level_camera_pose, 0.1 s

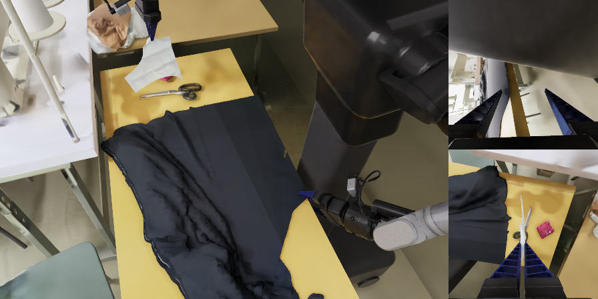R -246 633 1015, -13 99 -7, -47 0 89, 9. L 264 930 563, -57 48 67, 58 81 -9, 96. Camera 904, 0 77 64, 100 0 0
R438658504487599493453500589009 L566732391443548567558581491096

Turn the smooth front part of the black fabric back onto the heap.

R438658504487599493454500589000 L563734391443547567557582491095
